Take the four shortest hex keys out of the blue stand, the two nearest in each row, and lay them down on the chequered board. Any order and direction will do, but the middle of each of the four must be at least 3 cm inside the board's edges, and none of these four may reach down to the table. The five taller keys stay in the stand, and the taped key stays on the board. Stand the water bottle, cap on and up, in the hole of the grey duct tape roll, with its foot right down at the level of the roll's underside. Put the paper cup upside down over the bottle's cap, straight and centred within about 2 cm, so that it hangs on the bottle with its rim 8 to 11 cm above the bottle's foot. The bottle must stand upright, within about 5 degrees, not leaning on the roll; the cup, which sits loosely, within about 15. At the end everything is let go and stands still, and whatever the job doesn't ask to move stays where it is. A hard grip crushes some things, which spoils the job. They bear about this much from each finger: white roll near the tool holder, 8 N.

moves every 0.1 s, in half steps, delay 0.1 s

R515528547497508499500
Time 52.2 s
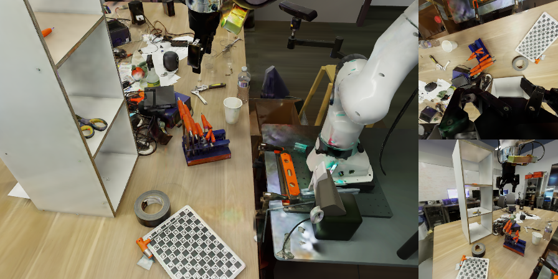C544 R497603430495598517470515406081e621535418

R532554591496518500500
R545580635494526502500
R553592656492528503500
R562594657493526504500
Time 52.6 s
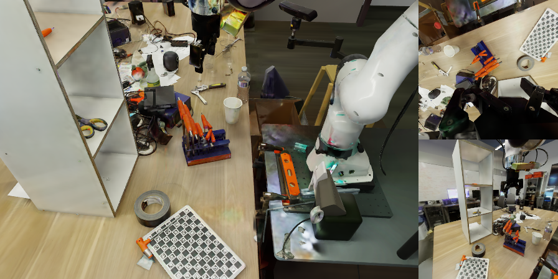C544 R499611442498599514461512409081e621535419

R564592654495526503500
R564592646495524503500
R559596642497524502500
R554602638497522502460
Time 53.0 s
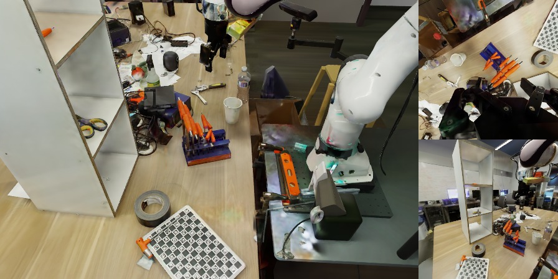C544 R508625466499600509447508416081e620535420

R549610637497522502460
R544620633496522500460
R543624631497520499460
R542630630496520498474
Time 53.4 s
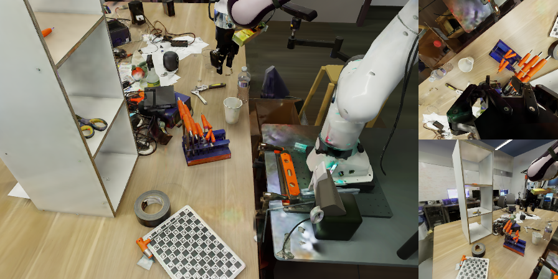C544 R516641486499600506436504423044e614534424

R540634626496520498485
R539636625494520499500
R535636622493520500500
R531634625493520500500
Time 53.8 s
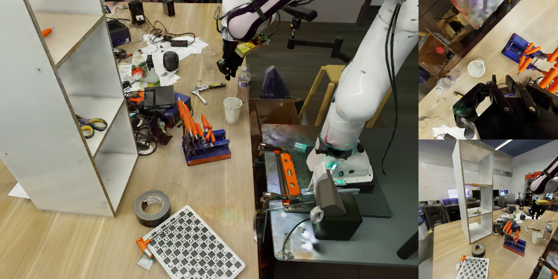C544 R522658502500600505428504430023e602535432

R527634629493522500500
R521632619496520500500
R516630608496516500500
R508624576497510499500
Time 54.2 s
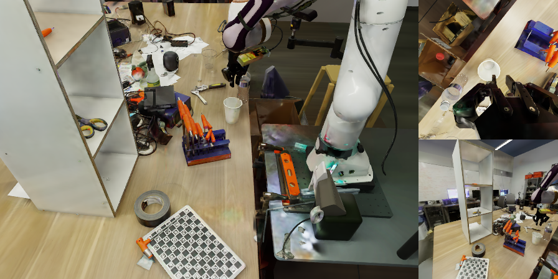C544 R529680521500600501420501440024e583541445

R498616546
R488586522
R485558510
R484526505
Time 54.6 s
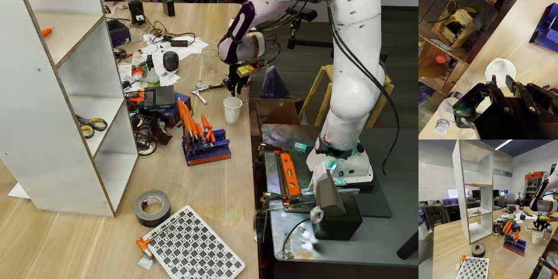C544 R532697528502600500418502443024e571550455

R487504506499498506500
R489492505500498507500
R492492505500498507500
R492492503
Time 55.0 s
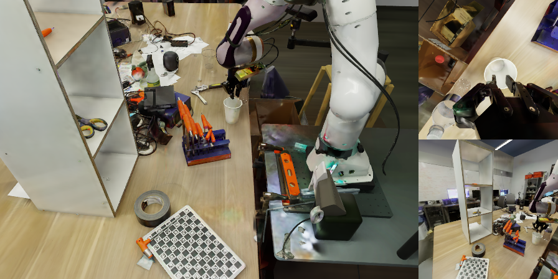C544 R531700528502600500418502443024e569552457

R493492500
R494492499
R497494499
R499494498
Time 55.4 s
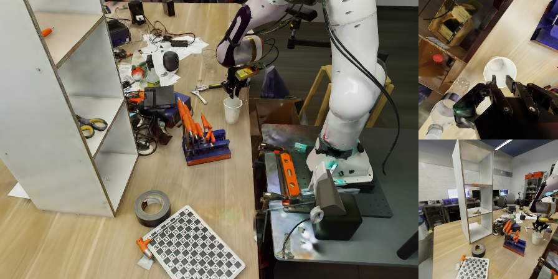C544 R530700529500600500418500443024e569552457

R499494498
R501494497
R500496496
R501500494
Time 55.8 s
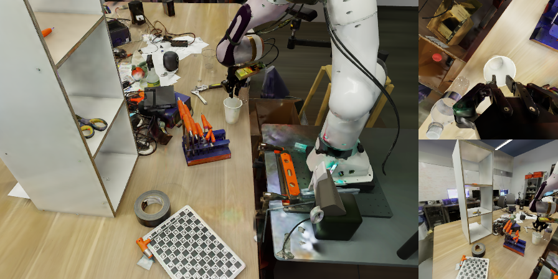C544 R529699529499600500418500442024e570551457

R504502495
R504502495
R506502494
R504502495
R502500496
hold
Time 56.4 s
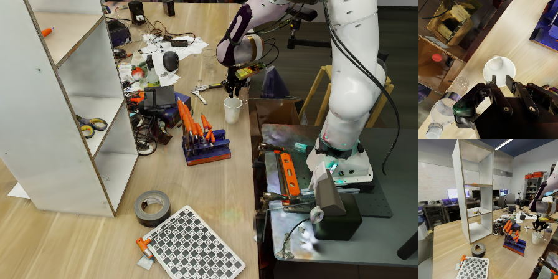C544 R530699529500600500418500442024e570551457

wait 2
R498516497
R497536495
R497556495
R496572500
R498586508
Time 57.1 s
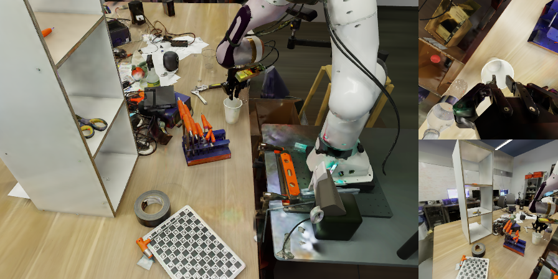C544 R529702526499600499418498443024e569552458

R499592513
R498580515
R493564519
R489542521
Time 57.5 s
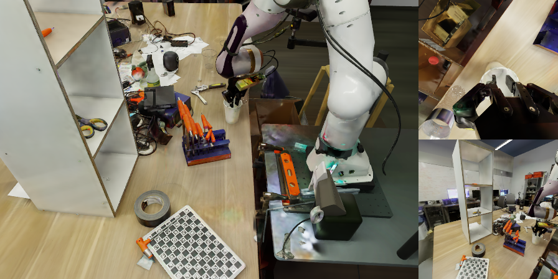C544 R530711525500600499418499443024e566557462

R488528522
R489518521
R490516518
R492518517
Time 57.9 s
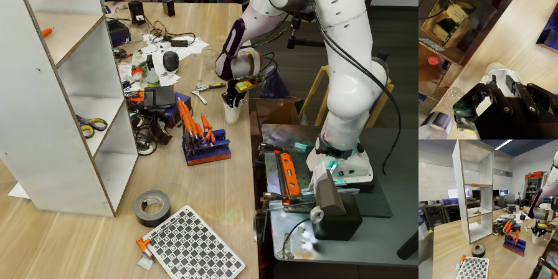C544 R530713526500600499418499443024e564559463

R491518515
R492518514
R494516513
R497512507
